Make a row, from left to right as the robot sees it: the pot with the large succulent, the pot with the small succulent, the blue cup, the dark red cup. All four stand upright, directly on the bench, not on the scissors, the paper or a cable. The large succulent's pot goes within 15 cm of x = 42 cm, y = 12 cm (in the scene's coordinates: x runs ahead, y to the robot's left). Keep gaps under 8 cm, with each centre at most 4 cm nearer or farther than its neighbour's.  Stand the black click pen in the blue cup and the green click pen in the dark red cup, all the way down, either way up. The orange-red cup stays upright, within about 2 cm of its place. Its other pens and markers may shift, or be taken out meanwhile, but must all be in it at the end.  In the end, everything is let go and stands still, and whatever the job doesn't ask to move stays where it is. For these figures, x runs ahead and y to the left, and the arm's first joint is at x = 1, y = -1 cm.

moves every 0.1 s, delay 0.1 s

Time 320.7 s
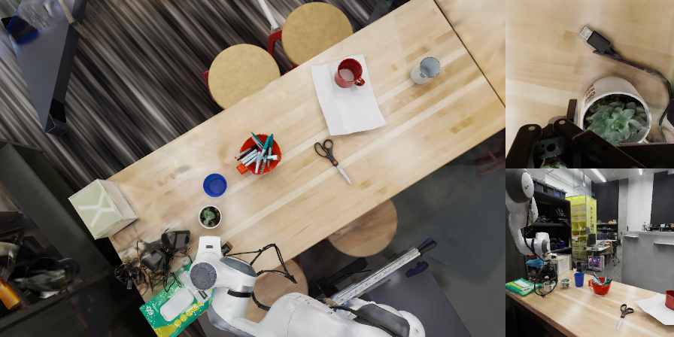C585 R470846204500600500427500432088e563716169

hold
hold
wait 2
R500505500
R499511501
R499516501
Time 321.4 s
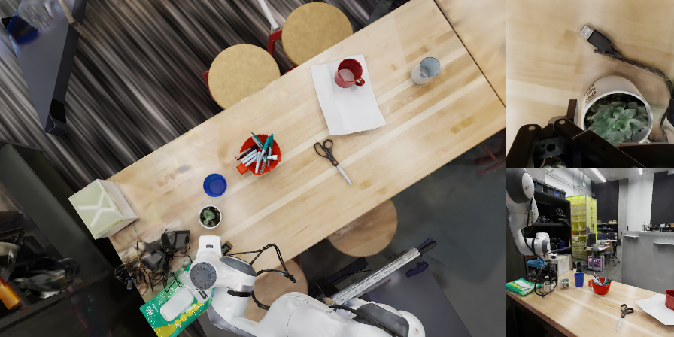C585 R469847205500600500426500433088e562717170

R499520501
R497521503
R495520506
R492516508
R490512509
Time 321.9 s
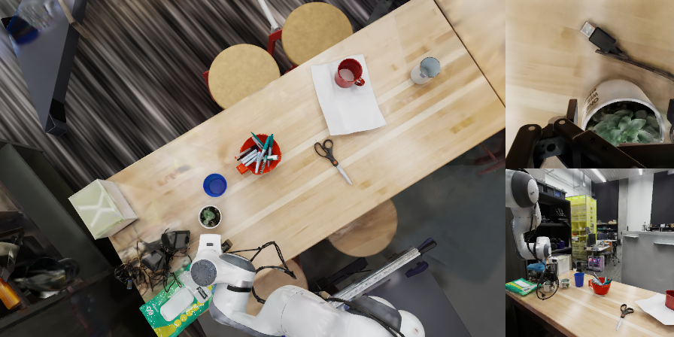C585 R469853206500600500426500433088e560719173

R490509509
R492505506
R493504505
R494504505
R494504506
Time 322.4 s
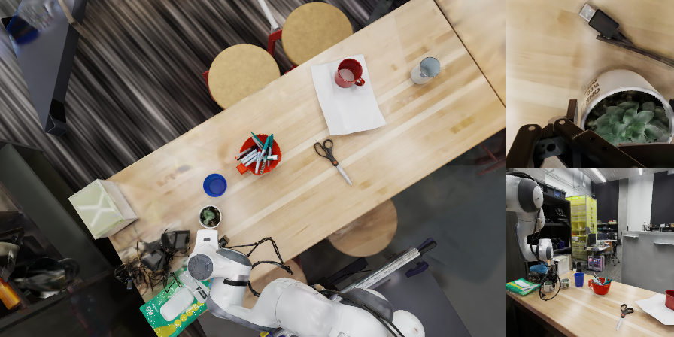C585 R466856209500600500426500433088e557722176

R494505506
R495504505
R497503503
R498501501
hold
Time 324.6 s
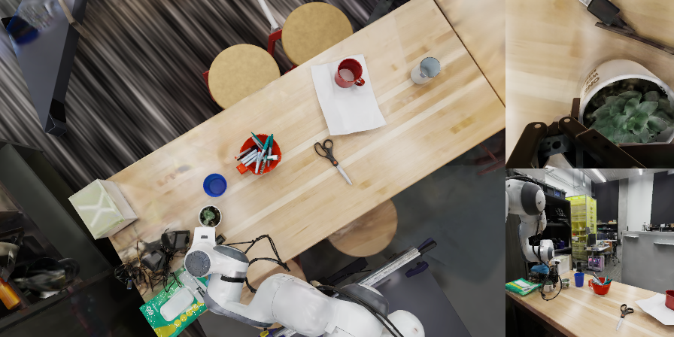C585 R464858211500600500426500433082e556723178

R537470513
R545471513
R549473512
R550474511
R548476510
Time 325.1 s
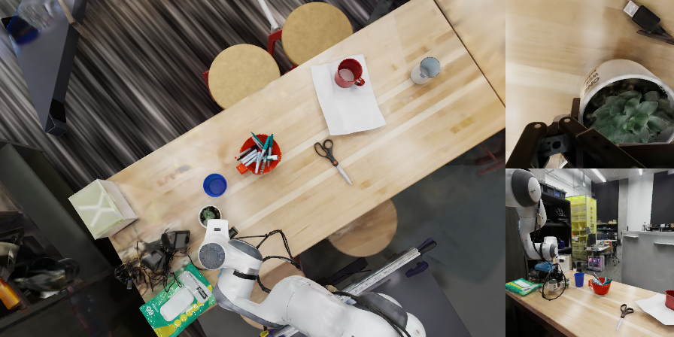C585 R478851218500600501425500434082e563718174

R535480505
R526493501
R518504499
R513511499
R508509501
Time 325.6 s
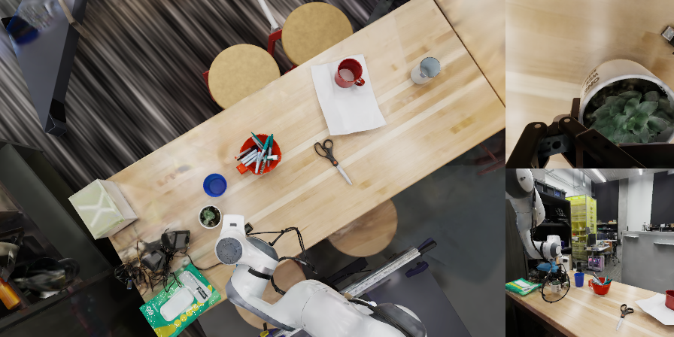C585 R488850220502600500425501434082e568715170

R502509502499498502490
R498509503500498502490
R496509503500498502490
R495508503500497502490
R496508503500498502490
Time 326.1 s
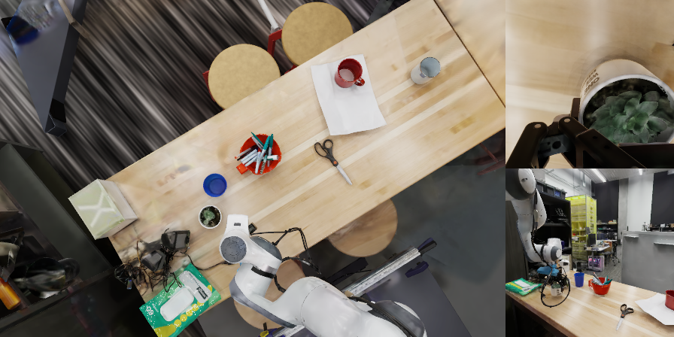C585 R490855219502600499425501434082e567716172

R495507503501498502490
R495505504501498502490
R495504504501498502490
R495503503
R495501503501499502514
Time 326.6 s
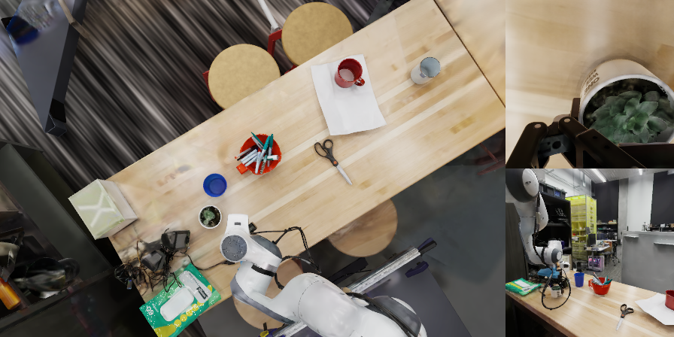C585 R490858220502600499425501434082e566717174

R495501503501499502507
R496501502501499502507
R496501502
R496501501
R497501501
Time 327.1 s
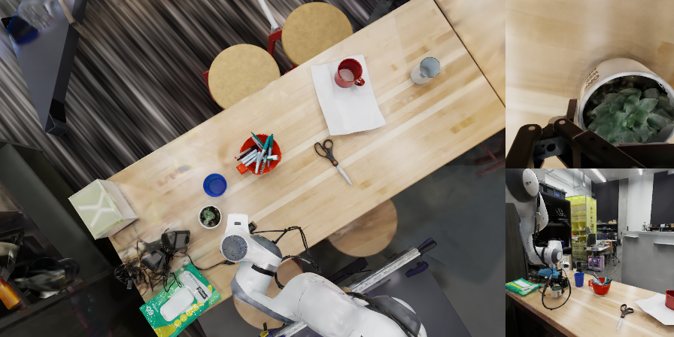C585 R490858220501600499425500433088e566717174

R497501501
R498501500
hold
hold
hold
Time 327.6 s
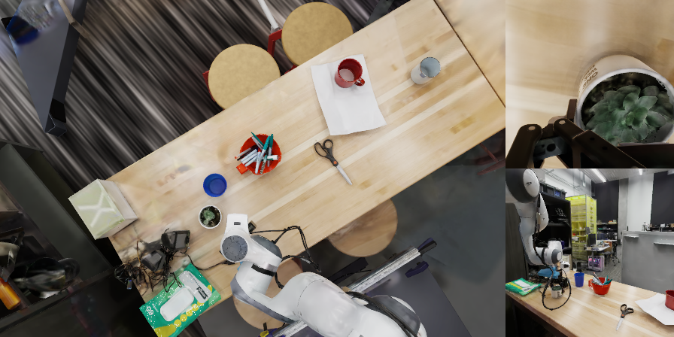C585 R489858220500600500426500433088e566717174

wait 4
R500486500
R500472500
R500450500
R502432499
R492426504499504499500
R482429508498507499500
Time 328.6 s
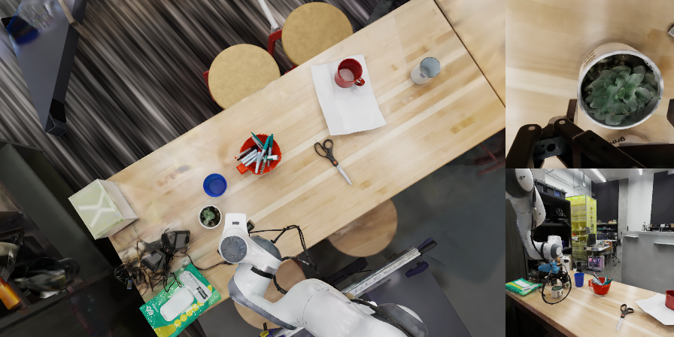C585 R487845222499600502425500433088e569715170

R471453512498510499500
R464478515497513499500
R459497517496515498500
R469506512496511497500
R472517511496510497500
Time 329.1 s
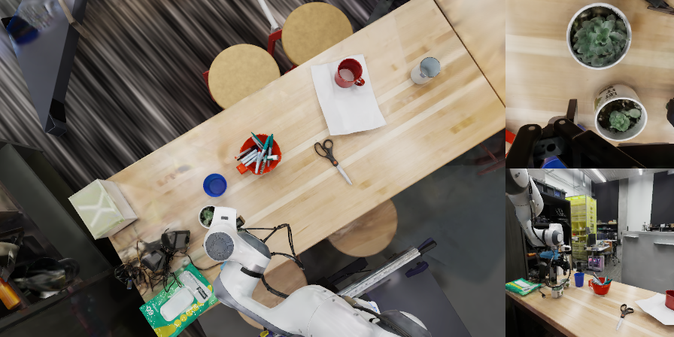C585 R477832228497600503419500441088e569714168

R477522509496510497500
R480522508497510497500
R482520507498509497500
R485515507499507498500
R489512505499506498500
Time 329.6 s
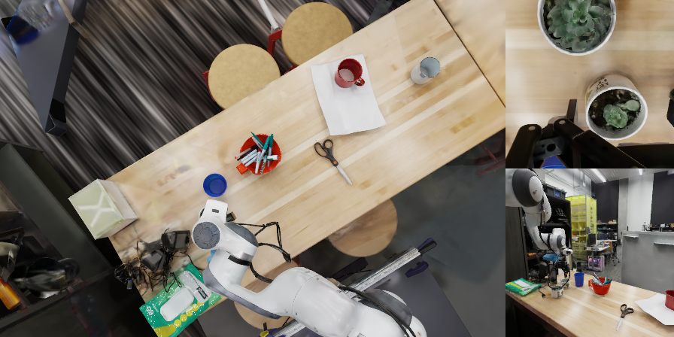C585 R470841231498600500414499449088e563720177

R493510504499505498500
R495510503500504498500
R496510502500504499500
R497510501500504499500
R496510501500504499500
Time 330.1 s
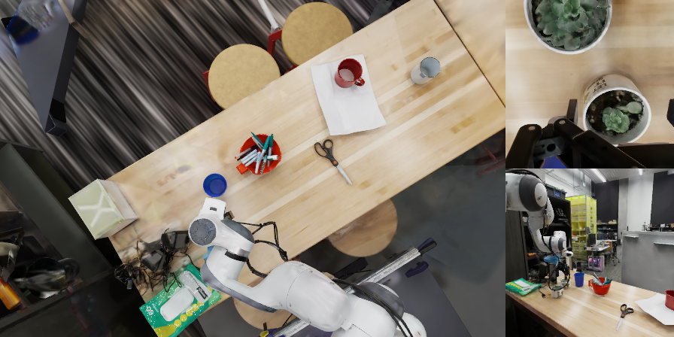C585 R469844232499600499413499451088e561722180

R497508502501503499500
R497505502501503499500
R497502502501503499500
R497501502
R497500502
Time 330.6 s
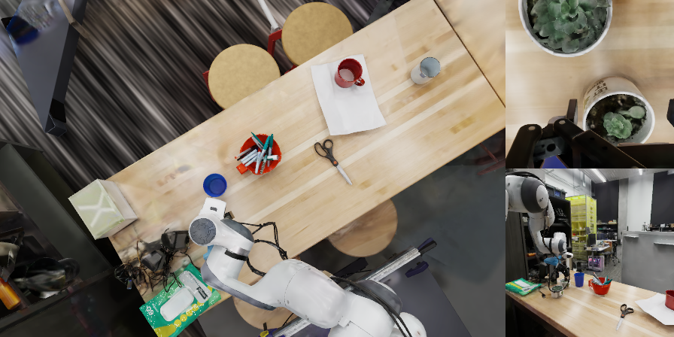C585 R469847232500600499412499452088e560723181

R497500502
R497500501
R498500501
hold
hold
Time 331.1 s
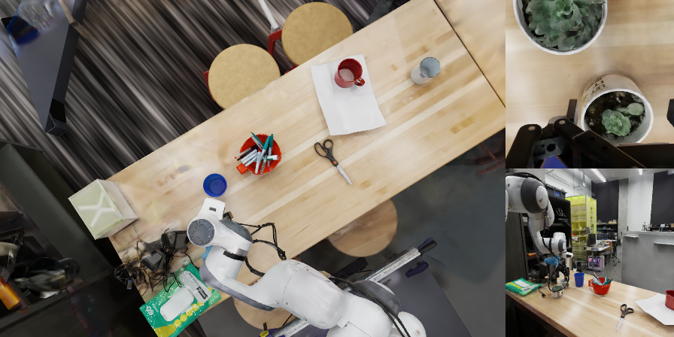C585 R468847232500600500411500454088e559723181

hold
hold
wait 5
R501505499
R500511499
R500517499
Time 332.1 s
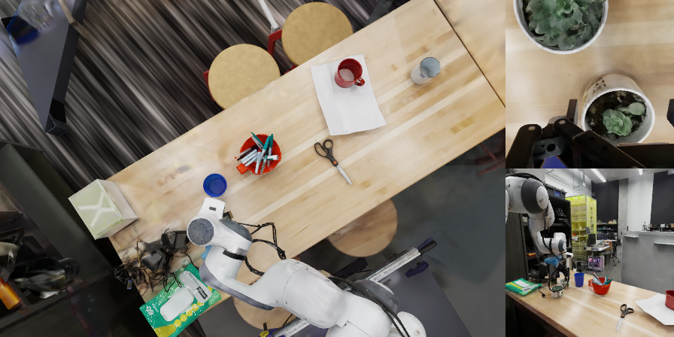C585 R468847233500600500411500454088e558724181

R499520500
R496521503
R493521507
R489518511501500503500
R488515513501500503500
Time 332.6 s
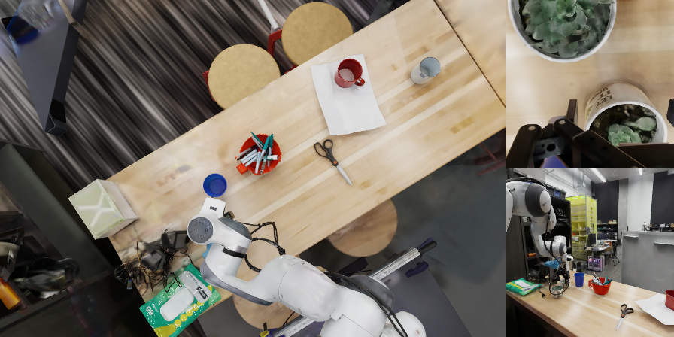C585 R469854233503600499411502454088e556726184

R488511513501500503500
R489508511501500503500
R489507510501500503500
R490507509501500503500
R490507510501500503500
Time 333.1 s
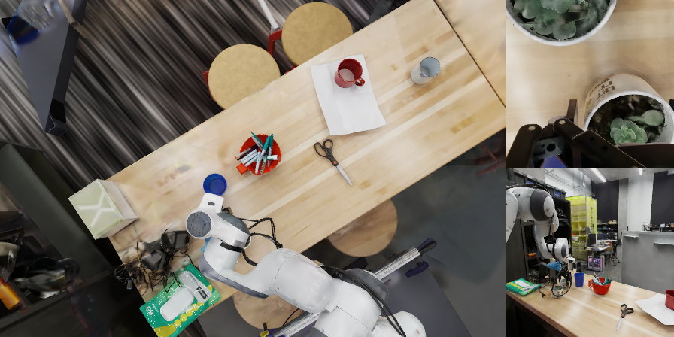C585 R467857236502600499411501454088e554729187

R490507510
R491506508
R492505506
R494503504
R495502503
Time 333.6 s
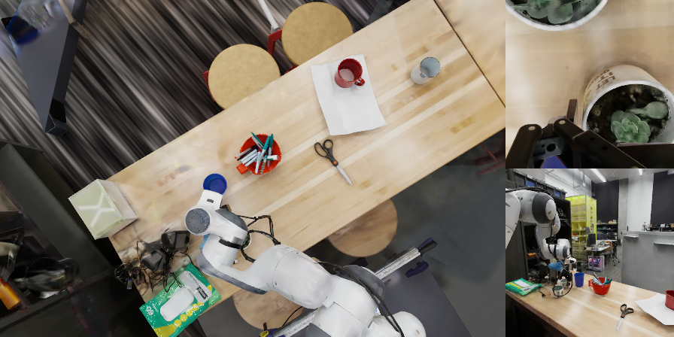C585 R466858238502600499411501455088e553731188

R495502502
R495502502
R496502502
R498502502
hold
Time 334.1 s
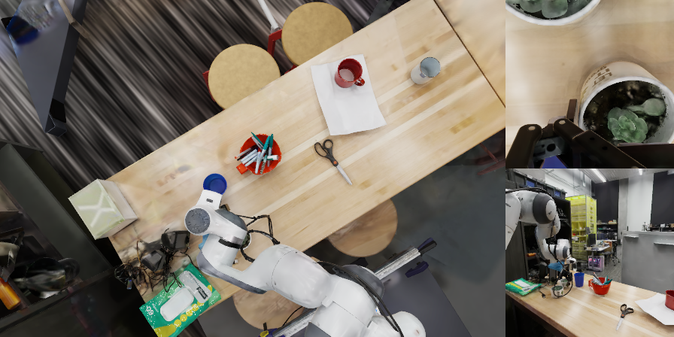C585 R465858238500600499411500455088e553731188

hold
hold
hold
hold
R501499499500499500460
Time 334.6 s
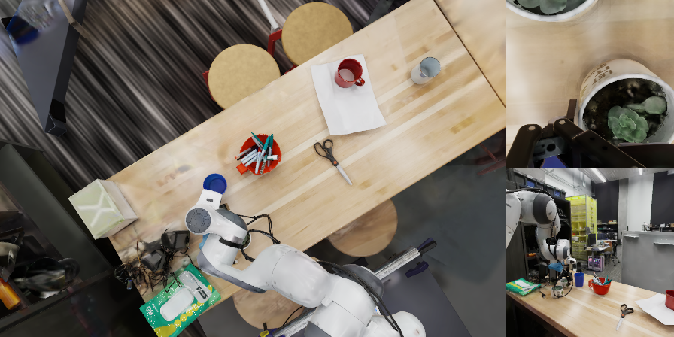C585 R464859239500600500411500455088e553731189

R501499499500499500460
R501499499500500500460
R501499499500500500460
R501499499500500500460
R501499499500500500460
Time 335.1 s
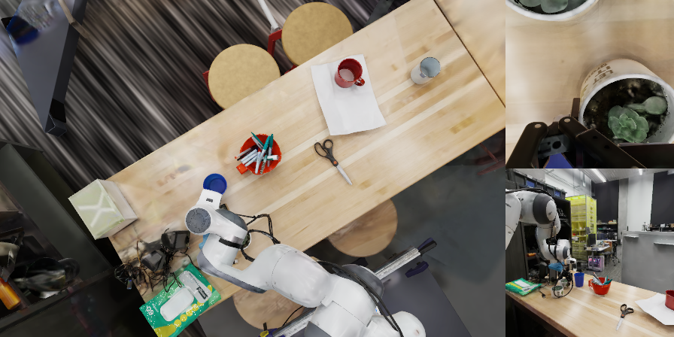C585 R464859239500600500411500454082e553731188

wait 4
R501485499
R501470499
R504448499500501500490
R509429497499502499490
R529428493498508499490
R547435491498514499490
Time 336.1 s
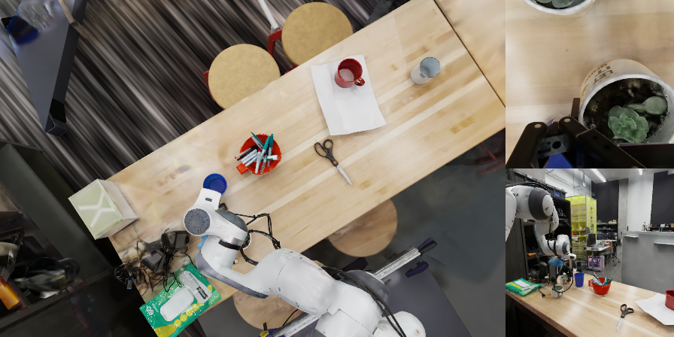C585 R465848240499600502411500455082e556727185

R559454490498516499490
R564471489497518498490
R562482488497518498490
R546488488498515499490
R543488489499515499490
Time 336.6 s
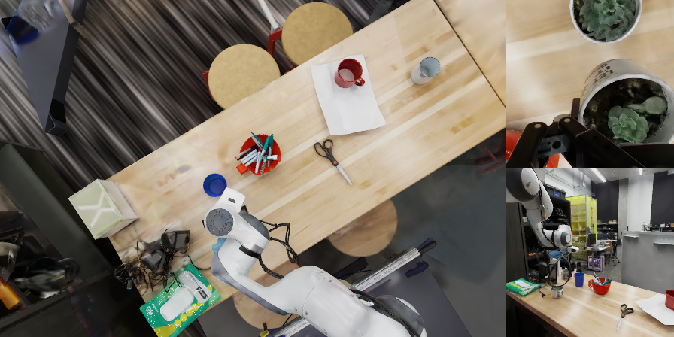C585 R484834239500600500404500471082e568716173

R542486491499516500490
R545485492499517501490
R536486495500514501490
R538489495500515501490
R539492494501516502490
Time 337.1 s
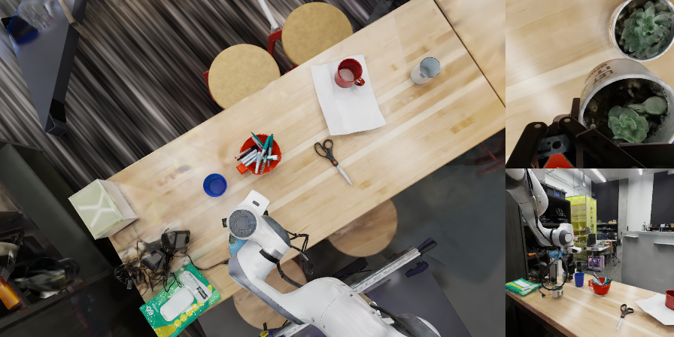C585 R498832238501600499401501485082e575712166

R541495494500517502490
R537508495501515502490
R531520496501514502490
R519519496501510501490
R509525497500507501490
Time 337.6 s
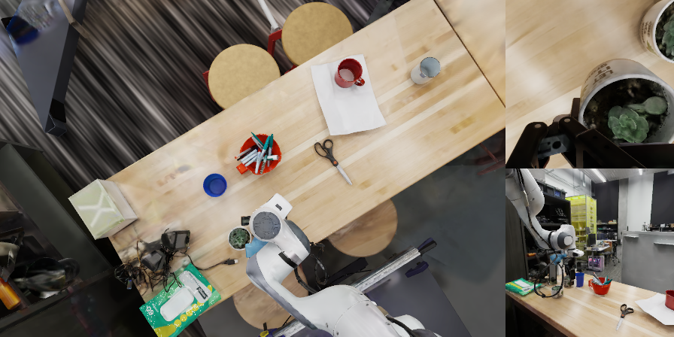C585 R513837236501600500400501500082e579710161

R501528500500505501490
R497532502500504501490
R496534504500504501490
R496531506500504500490
R496525507500503500490
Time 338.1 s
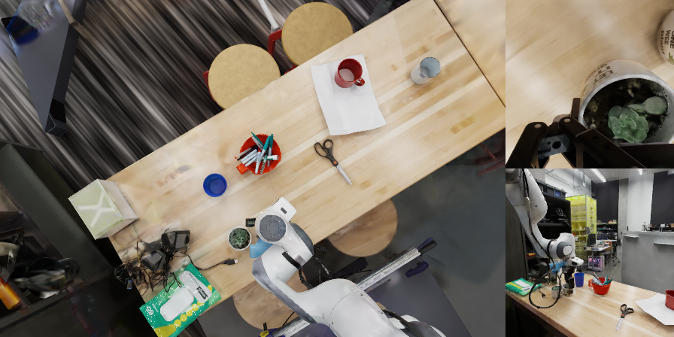C585 R514849234500600500400500502082e577711165

R496520507
R496515507
R497512507
R497507507
R497507507501503500490
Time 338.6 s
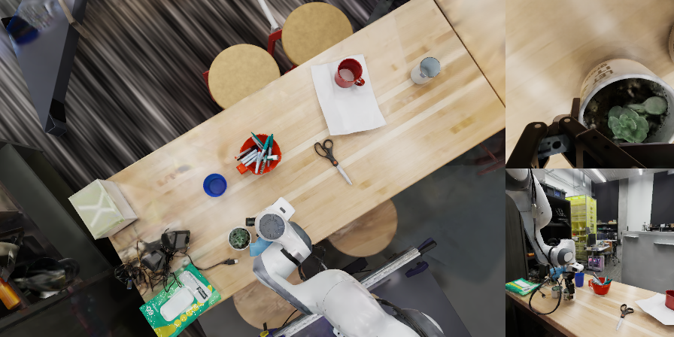C585 R514855234500600499400500502082e575713170

R497507507501503500490
R497507506
R497507506
R497506506
R497504506501503500514
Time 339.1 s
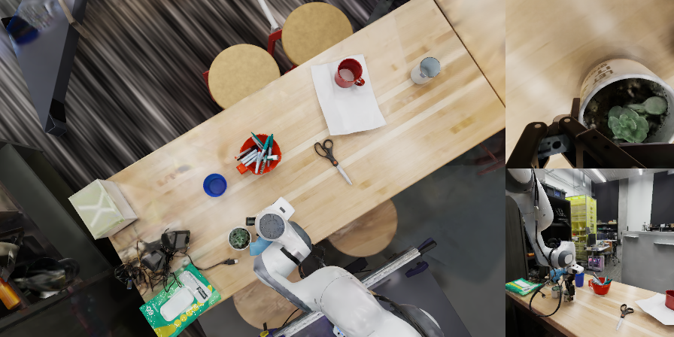C585 R514858234499600499400499502082e574714172

R497502506501503500507
R497500506500503500507
R497500505
R498500505
R497500505
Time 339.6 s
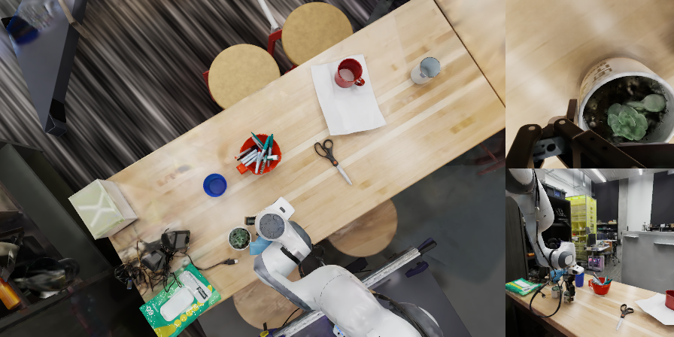C585 R514858235499600500400499503088e573714172

R498501504
R498502502
R498502500
R499502498
R499500498
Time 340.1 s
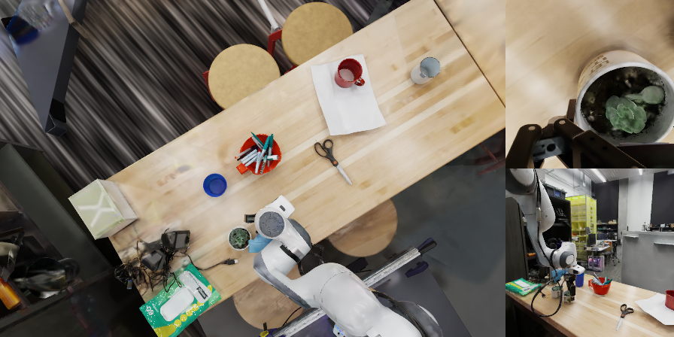C585 R513858236499600500400499505088e573715173

R500499498
R501499498
R501499498
R501499498
hold
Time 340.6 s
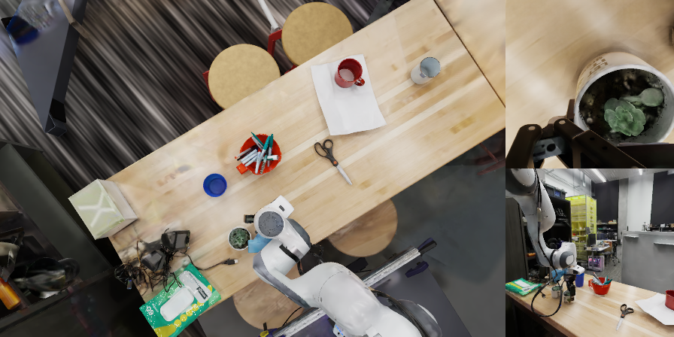C585 R513859236499600500400499505088e573715174

hold
hold
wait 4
R501485500
R501471500
R500450500
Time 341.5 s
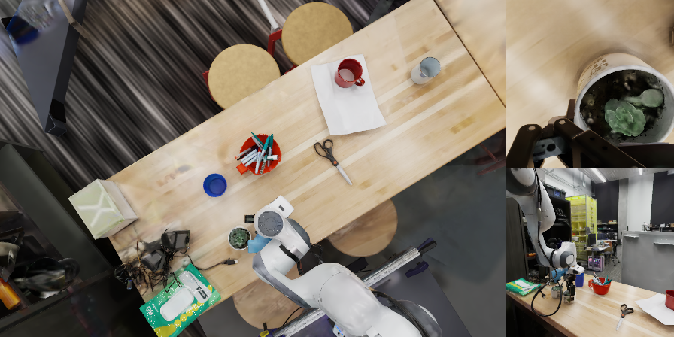C585 R513857236500600499400500505088e574714171

R499434499
R489429502501498501460
R480429505500495501460
R469450510500493500460
R460471514498491500465
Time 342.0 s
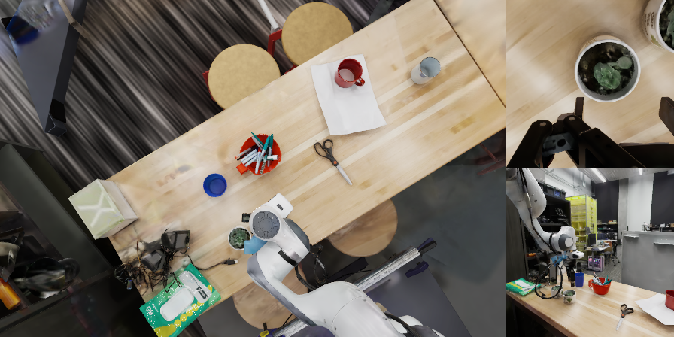C585 R510832239502600502400502505066e578711163

R455488517498491500475
R451500520498490499484
R449505523498490499494
R447507524497490498500
R446507525497491498500
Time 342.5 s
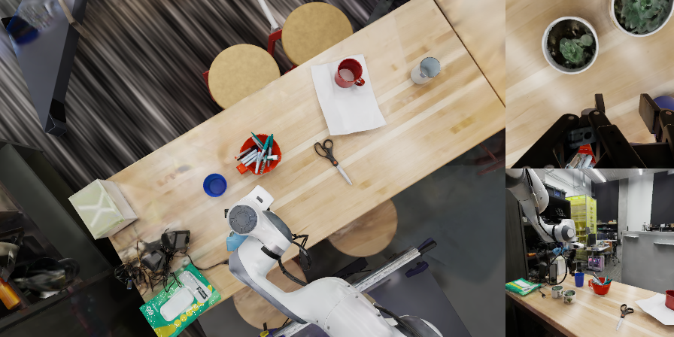C585 R497827244503600503400503496041e574712167

R446506526498491498500
R446505526498491498500
R445505525498491498500
R445505524498491498500
R444506524498491498500
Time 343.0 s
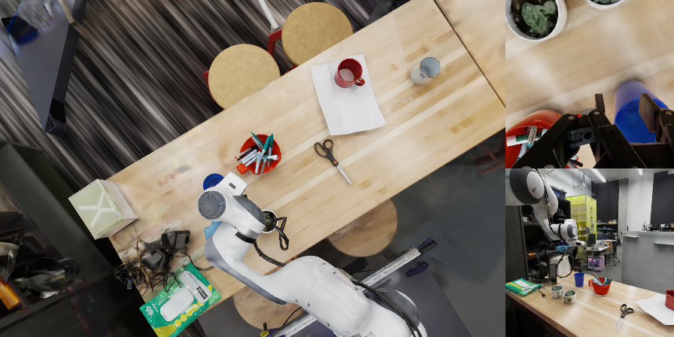C585 R481825253506600502401506487041e565720179

R458508518498493499500
R460512517499492499500
R464514516499491499500
R465514515499491499500
R467514513498491499500
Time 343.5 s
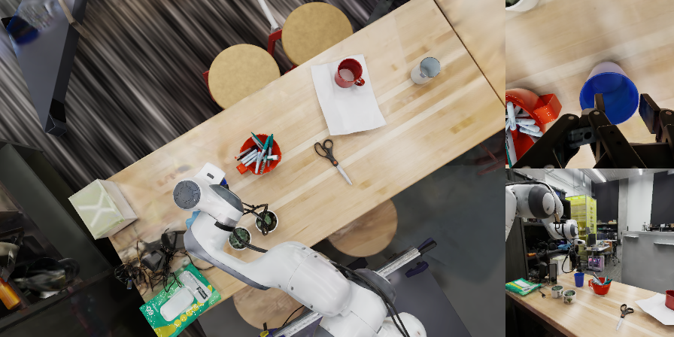C585 R468825259508600503402508482041e557728187

R472514510498492499500
R479516507499492499500
R485518504499493499500
R489519502499493499500
R491519501499493499500
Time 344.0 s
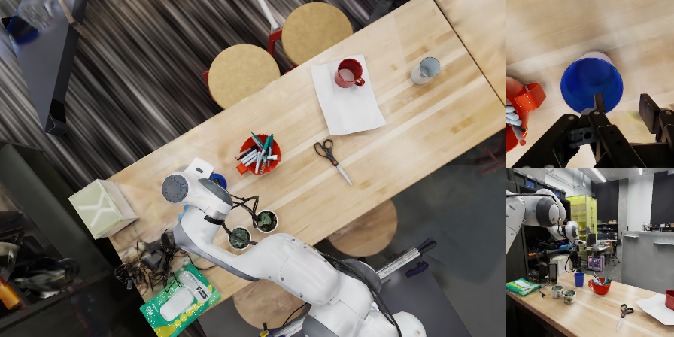C585 R463827262509600503403509477041e552734191

R492519500499493499500
R492519500500493499500
R492517499500494499500
R491515499500494500500
R491512500500495500500
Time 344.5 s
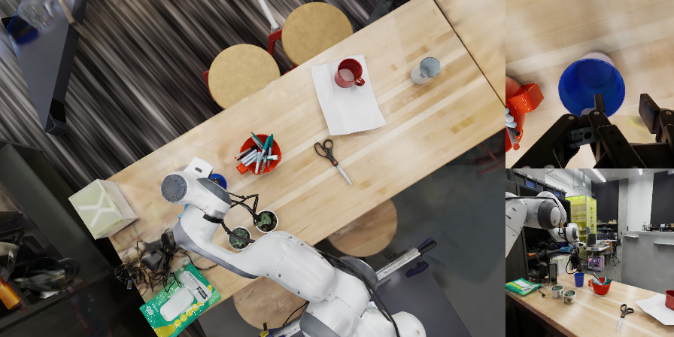C585 R463831263510599503404511475041e551736192

R491510500500495501500
R491510501500495501500
R492510500500495501500
R492509501500496501500
R493507501
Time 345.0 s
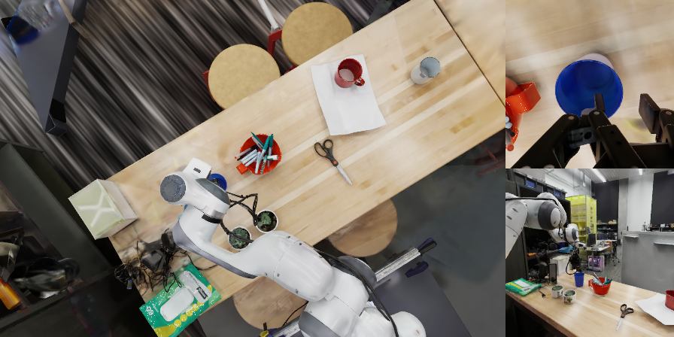C585 R462833262511599502405511471041e550737193

R495504502
R498501502
hold
hold
R500499498
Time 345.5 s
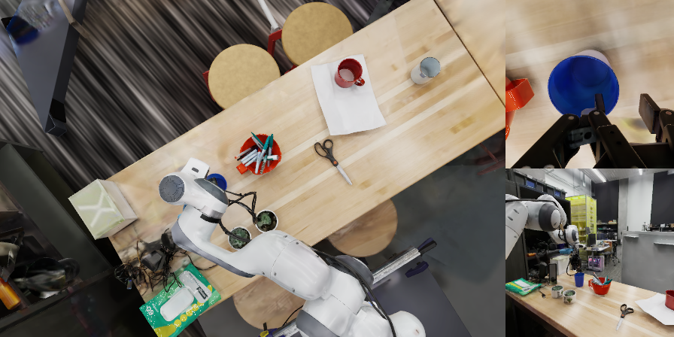C585 R460834263510599504405511470041e549738193

R500499497
R500499497
R500499497
R501499498
R501499498
hold
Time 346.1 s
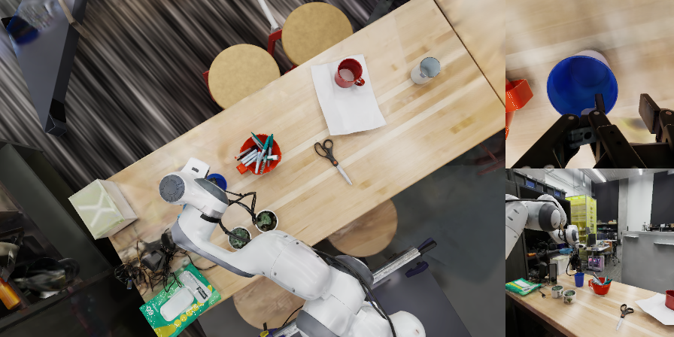C585 R460834263510600503405510470041e549738193

hold
R503509499
R504516499
R504517499
R504520500
R503520501
R502520502
R502517502
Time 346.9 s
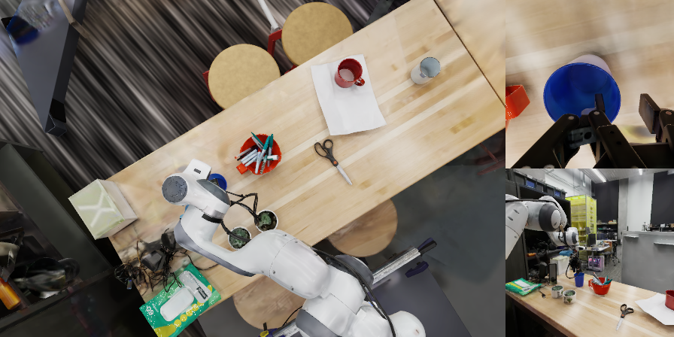C585 R461839262509600502405510470041e549738193

R502515502
R501514502
R501514502
R501514502
R501513502
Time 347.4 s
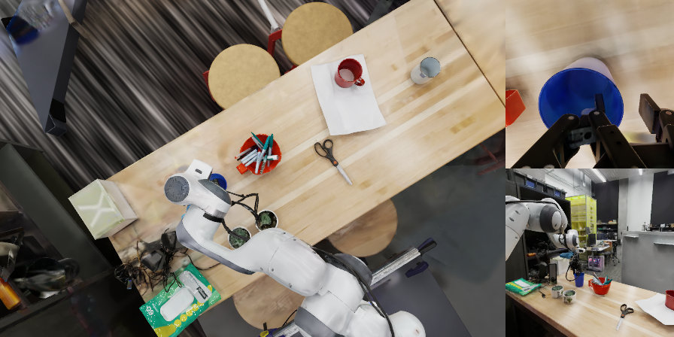C585 R461843262509600502405509470041e548739194

R501510502
R501508502
R501506503
R501505503
R501505503
R501505502
R501505502
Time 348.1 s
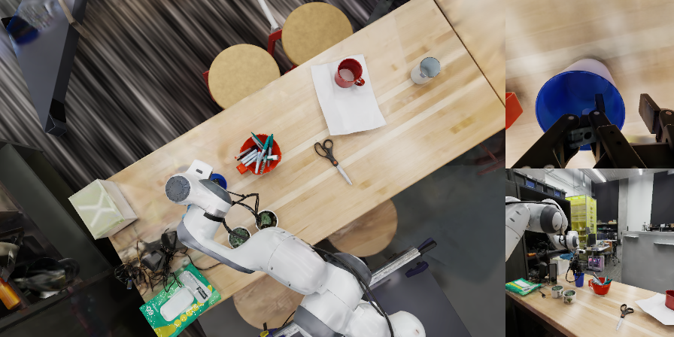C585 R461845262509600502405509470041e548740194

R501504502
R501502502
hold
hold
hold
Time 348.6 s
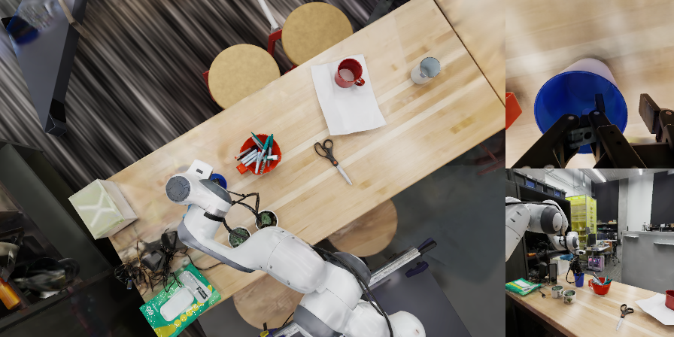C585 R462846263510600503405510470041e548741195

hold
hold
hold
R500499499500500500460
R500499499500500500460
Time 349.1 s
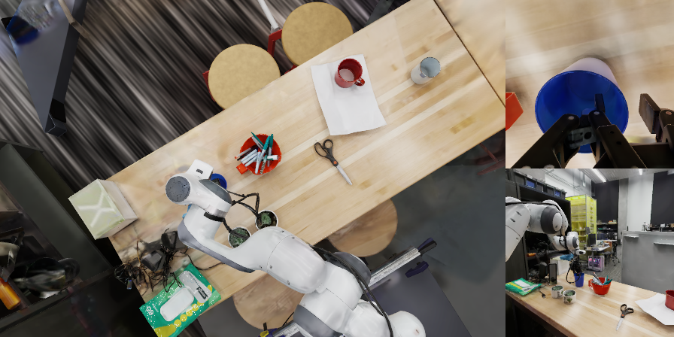C585 R462846263510599503405510470040e548741195

R500499499500500500462
R500499499500500500473
R500499499500500500482
R500499499500500500491
hold
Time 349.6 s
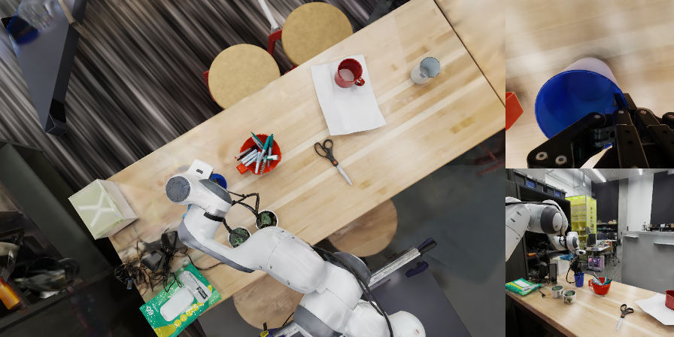C585 R462846263510599503405510471004e548740195

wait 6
R508487499
R515476497500502500497
R530473495500503500497
R543475491499505499497
R552480487498505499497
